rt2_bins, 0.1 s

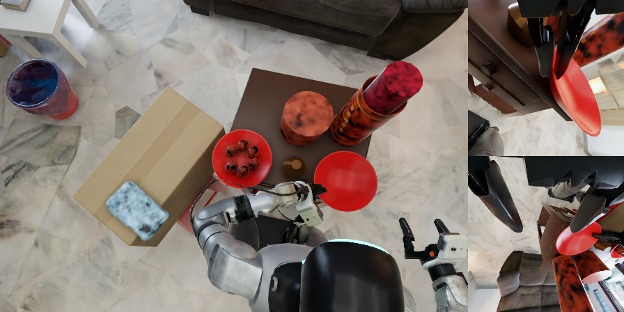R 172 -277 882, 88 18 -43, -19 98 1, 78. L 228 -54 781, 34 -62 -71, 34 -62 71, 7. Camera 55 148 1609, 26 6 -96, 20 -98 -1

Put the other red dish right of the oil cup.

0 128 128 128 128 128 128 0 128 128 127 128 128 128 255
